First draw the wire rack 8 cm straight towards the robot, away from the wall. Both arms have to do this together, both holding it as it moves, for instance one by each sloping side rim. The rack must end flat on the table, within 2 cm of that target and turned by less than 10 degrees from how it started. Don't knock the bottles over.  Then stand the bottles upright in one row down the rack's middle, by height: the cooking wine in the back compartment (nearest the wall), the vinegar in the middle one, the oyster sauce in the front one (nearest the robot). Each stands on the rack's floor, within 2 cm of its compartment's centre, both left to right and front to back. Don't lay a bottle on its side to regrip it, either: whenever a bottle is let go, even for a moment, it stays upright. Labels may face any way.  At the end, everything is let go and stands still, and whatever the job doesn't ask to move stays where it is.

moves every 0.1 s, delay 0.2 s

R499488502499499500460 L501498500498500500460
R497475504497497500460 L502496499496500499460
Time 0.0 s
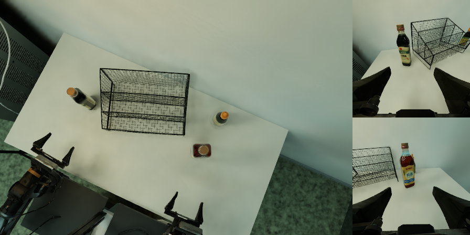C582 R511773207535528590593505462100 L382772263546531584586510449100

R497462508496496500464 L503493500493501499464
R496456512496495500484 L505492500492501498484
R497457513495495500494 L505492500491500498494
R498459516494495500500 L505492501491500498500
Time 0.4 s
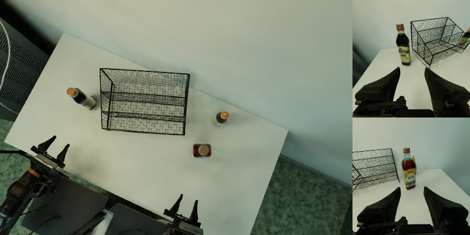C582 R510764208532531590594505465051 L383771263546535582585507449050

R498460519494495500500 L505492501490500499500
R499461521493494500500 L506492501489500499500
R500463525493494500500 L506492502489499499500
R500465528493494500500 L507493503490499499500
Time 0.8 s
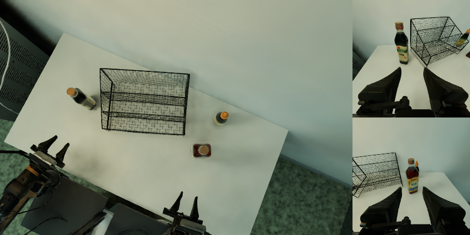C582 R510750214527536589595504470050 L384768264546542578586501449050

R500467530493494500500 L507493504490499499500
R499470533493494500500 L508493505490498500500
R500472535493495500500 L509493505489498500500
R500474537493495500500 L509494505489498500500
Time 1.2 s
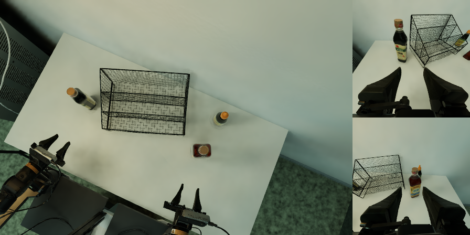C582 R510739223521543588597503475050 L386766265545550574587495450050

R502479539493496500500 L511495505490497500500
R502483541492496500500 L512496506490496500500
R501485542492496500500 L512496507490495500500
R501490543492496499500 L511496509491494501500
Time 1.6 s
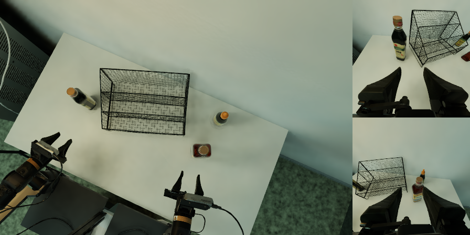C582 R510731235516550585598502480050 L389765267544558568588489453050

R500494544492496499500 L512497509491494502500
R501497545491496500500 L512497509492494502500
R500503545491496500500 L514498510492494502500
R499505544491496500500 L515500510493493503500
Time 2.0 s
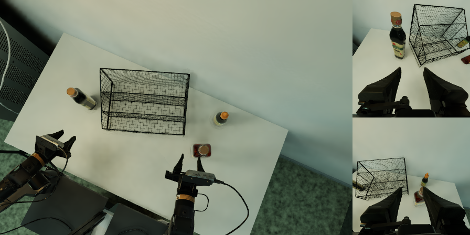C582 R510729250512558580599501484050 L393764270539566565591486460050

R498508544491496500500 L516501510493493503500
R497513543491496499500 L517502511494493504500
R497516542491496499500 L517503511494492504500
R497519541491496499500 L519504511495492504500
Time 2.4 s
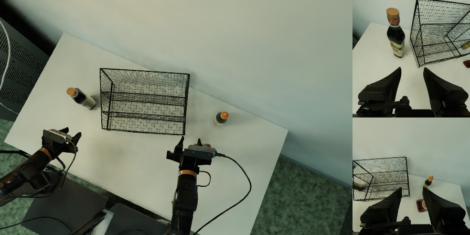C582 R510732266508567574599502488050 L399764273531573561594487468050

R498523538491497499500 L520506510496491504500
R498526536491497499500 L521508510497491504500
R497528534491497499500 L521509509497491505500
R498531532490497499500 L521511508499491505500
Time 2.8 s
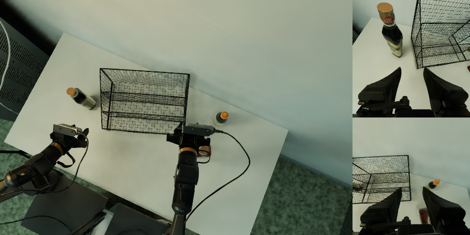C582 R509739278505573568600502491050 L405767276523577560597489476050

R498533529490497499500 L521513507500491505500
R498533525491498499500 L520513507501491505500
R498524518494498499500 L514509506501494504500
R499520513495498499500 L510508504501495503500
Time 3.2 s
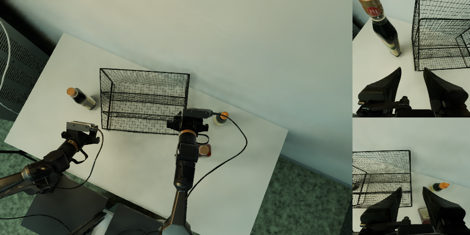C582 R508750288503580559600502493050 L412771279514579560599494485050

R500517510495499499500 L507508502502496504500
R499516509495499499500 L507509501502496504500
R499516507496499499500 L507507501502496503500
R499513506497499499500 L505506502502497502500
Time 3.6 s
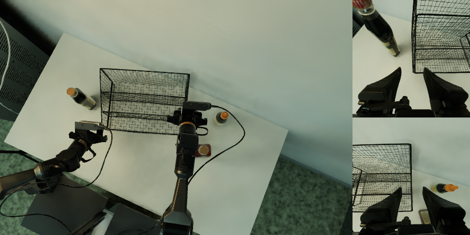C582 R508757291502584555600502493050 L416774279509579561599497489050

R500510505497499499500 L504504502502497502500
R500508505498499499500 L503503502501498502500
R500508504498499498500 L503503501501498502500
R500508504498499498500 L503503501501498503500
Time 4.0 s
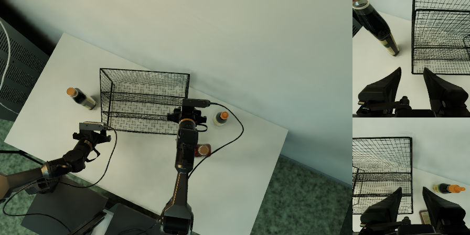C582 R508761293501586552600502493050 L417777279506578562600499492050

R499507505 L503503501502498503500
R500504504 L501502501502498502500
R500502502
hold
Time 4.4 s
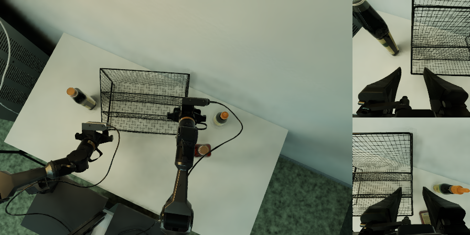C582 R507764293501587550600502494050 L419778279504578562600500493050

hold
hold
hold
hold
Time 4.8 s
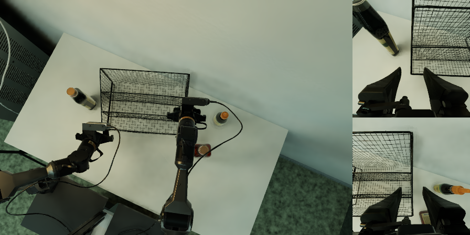C582 R507764293502587550600502494050 L418778279504578563600501493050

hold
hold
hold
hold
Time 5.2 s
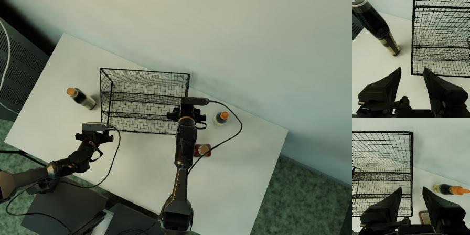C582 R508764294502587550600501494050 L418778280503578563600501494050

R500508506 L499506506
R501517511 L498513513
R501525516 L499519517
R501527518 L499523519
R501521516 L500520515
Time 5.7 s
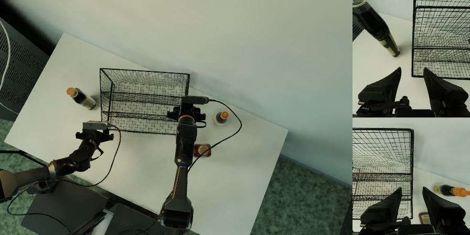C582 R508768296502587549600501495050 L418780283502577564600502494050

R501514513 L500516512
R501506508 L499510506
R500500505 L499506503
R500498503 L498504500
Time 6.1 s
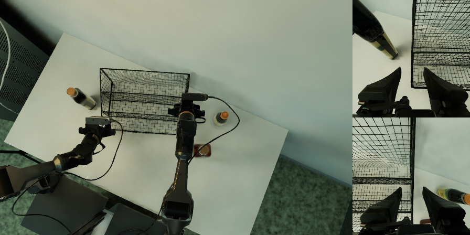C582 R508775300502587549600500495050 L419785287503577564600502494050

R500498502 L498504500
R500498502501500500460 L498504500499500500460
R500498502500500500460 L498504500499500500460
R500498502500500500464 L498503500499500500464
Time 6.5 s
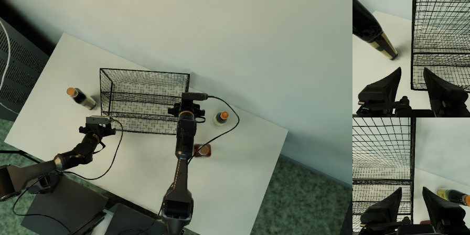C582 R508775300502587549600500495036 L419785287503577564600501493036

R500500500500500500484 L499502500499500500484
R499502498
R499501498
R499501498
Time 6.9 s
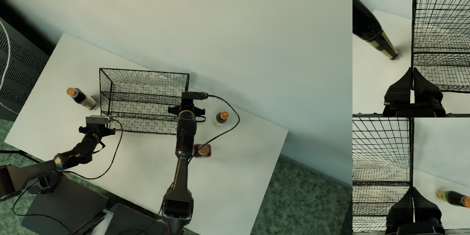C582 R508774301503587550600500495002 L418786287503577563600501493002

R499501498
R498499496 L499498497
R497497494 L497496494
R495497489 L495495489
R493497485 L493495485
R491497481 L491496481
R490497480 L489496479
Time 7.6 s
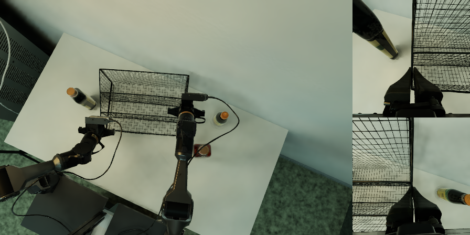C582 R507774298502587549600501494002 L417786285504578562600501492002

R489498479 L488496477
R488498478 L487496476
R488498479 L488496477
R489498482 L489496480
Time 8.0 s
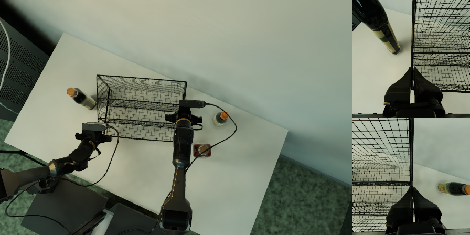C582 R504774290502587549600501494002 L414786277504578562600501492002

R491498486 L491496485
R492498489 L492496487
R493498491 L493496489
R494498492 L493496490
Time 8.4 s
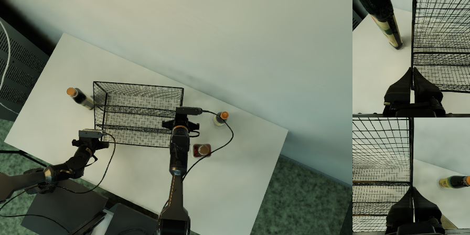C582 R502774286502587549600501494002 L412786273504578562600501492002

R495498493 L494496492
R495500494 L495498493
R495502494 L495500493
R495503495 L495501494
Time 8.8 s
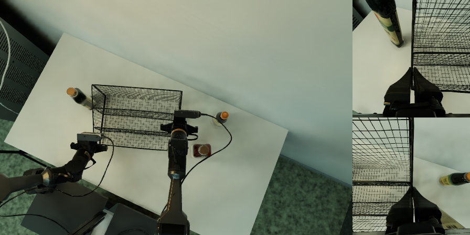C582 R501774283502587549600501494002 L411786270504578562600501492002

R496502497 L496500496
R497502499 L496500497
R497502499 L496500498
R497502499 L496500498
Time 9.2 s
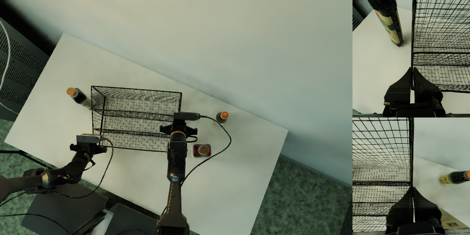C582 R501774282503587550600501494002 L411786269504578563600501492002

R497502499 L497500498
R497502500 L497500498
R498502500 L498500499
R499502500
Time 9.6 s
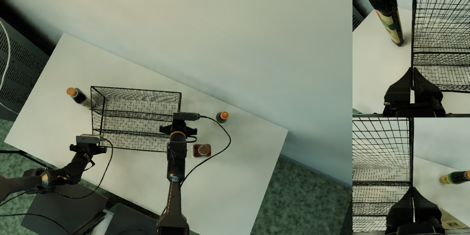C582 R500774282503586550600500494002 L410786269503578563600501493002

R499502500
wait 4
R500501500499500500540 L499500501500500500540
R500502500499500500540 L499500501500500500540
R501500500500500501533 L500500501500500500533
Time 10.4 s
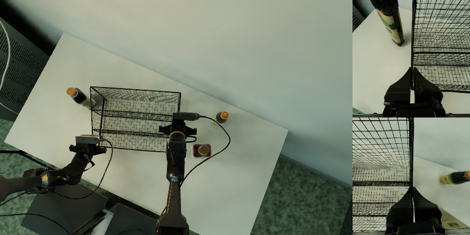C582 R499775282503587550600500495012 L410786268503578563600501494012

R505497500501501501513 L502499500500501500513
R504490499 L501490496500503500500
R502483497501500501500 L500482491499504500500
R497470496503497501500 L496465488498510500516
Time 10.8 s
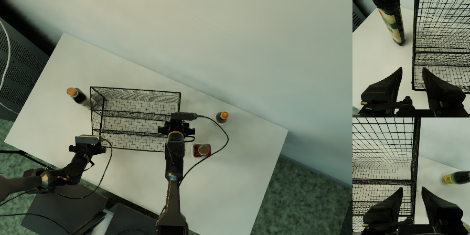C582 R498776282502587549600500496045 L409786268502578563600501495045

R492457497505494501500 L494452486497516500516
R489447496508492501516 L487443490497521500509
R486442494509490501516 L481440495497523501500
R488442487511489501509 L476442503500522500500
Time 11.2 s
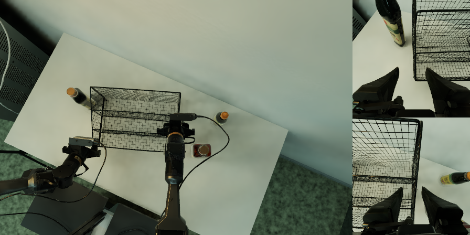C582 R497768280500587550600500501053 L407773264510580560598501482061

R490442482512489501500 L473444509502521500500
R494446475513490502500 L475452514505519499500
R499451470512492502500 L478457516507518498500
R505459466512494503500 L484465516508515496500
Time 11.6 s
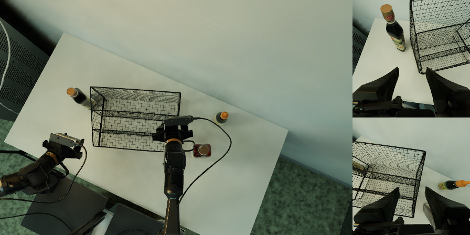C582 R493750275492580560599500513062 L397756267520581555593501464061

R508463466512495503500 L490469516509514495500
R507472473510496502500 L497476513508511495500
R509474474510497502500 L498478514509509495500
R512476470511498503500 L497478516509508494500
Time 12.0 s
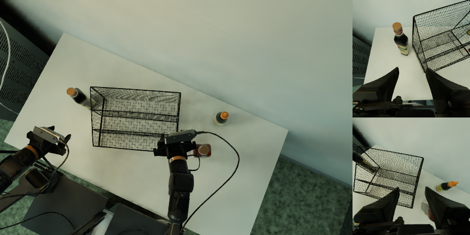C582 R495739264486572568598500520062 L390749271529579554588501452061

R511479474510499503500 L498479516509507495500
R513481472510499503500 L498479518511508494500
R517482469511499503500 L496481520511508494500
R515486473510499502500 L495483518510507496500
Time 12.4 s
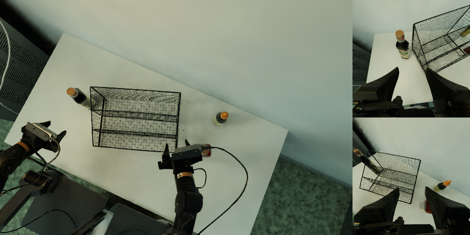C582 R499734256483565574598501521062 L388746275536575556585499447061

R517489473511500502500 L496486521510508495500
R521492472512500502500 L495489526510509494500
R520494476510500502500 L495490525510508495500
R521499480511500502500 L496494529512510494500
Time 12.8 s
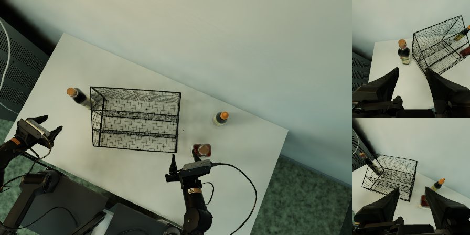C582 R506732247483558580598501520062 L386742281544568559581498441061

R525505482512501502500 L496499533512511492500
R522506485511501501500 L497500530510510493500
R521510493510501500500 L500503531510510493500
R519513499509500500500 L502506529509510493500
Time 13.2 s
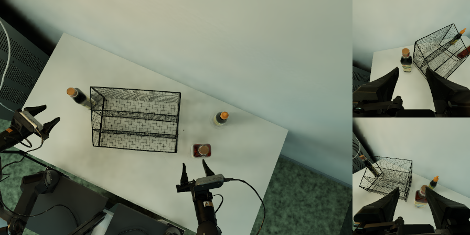C582 R515735240483549585598502518062 L384742290555558560574499432061

R519515502509500501500 L503507528510510493500
R513510502506500501500 L502504519507506495500
R509508505505500501500 L503503516506505496500
R507507508505500501500 L504504514505505496500
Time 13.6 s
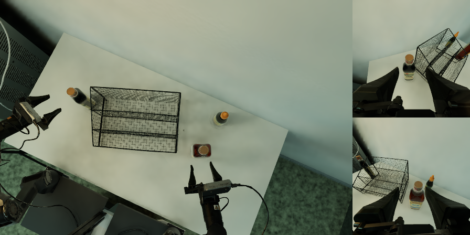C582 R521741240484543589598501518062 L385745298565549557566499425061

R507508509505500501500 L505506514505505496500
R507506509504501501500 L504505512504505497500
R507504508504501501500 L504504510503504497500
R506504507503501501500 L504503509503504498500
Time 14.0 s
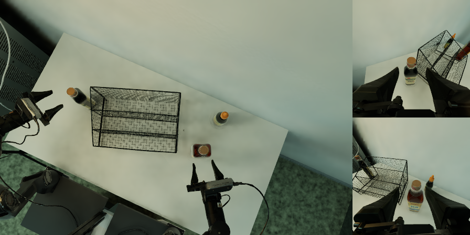C582 R522744242483540590598501518062 L386748302570545556563499422061

R505504507503501501500 L504502509504503498500
R505504507503501501500 L505501509504504498500
R504503506503501501500 L504501508504503498500
R503501504 L503499506503502499500
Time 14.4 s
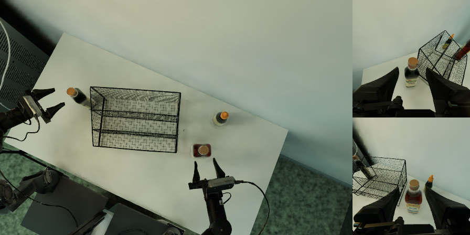C582 R524747243483539591598501518062 L387750304573543554560498420061

R502499503 L502497504
R502498502 L502497503
R501497502 L502497503
R501497502 L502497503
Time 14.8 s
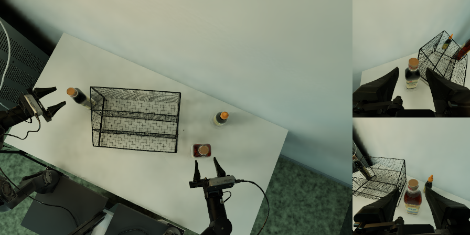C582 R524747244483538591598501518062 L387750305574542553559499419061

R501497502 L501497502
R501498502 L500498502
R501499501
hold
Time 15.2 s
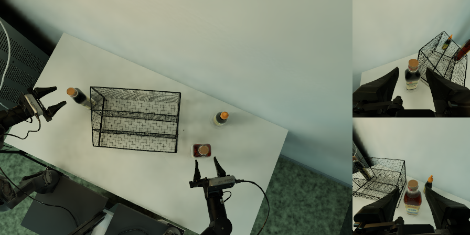C582 R524747244484537592599501517062 L388750305574541553558499419061

hold
hold
R500505510
R500511519
R500515527
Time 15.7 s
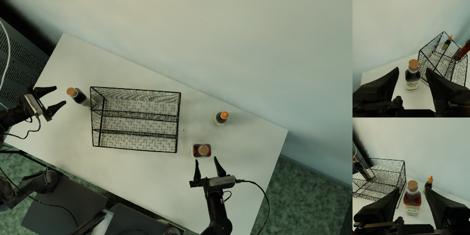C582 R524747245483536592598501517062 L388749306574540553558500419061

R499516530
R499512525
R499508519
R501502511
